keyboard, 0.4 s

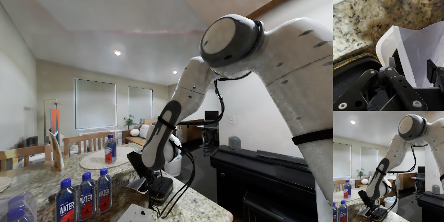R -128 376 571, -26 94 23, -65 -35 68, 46. Camera 445, 0 -1 100, 100 2 0

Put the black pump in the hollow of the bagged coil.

> a2 f10 w3
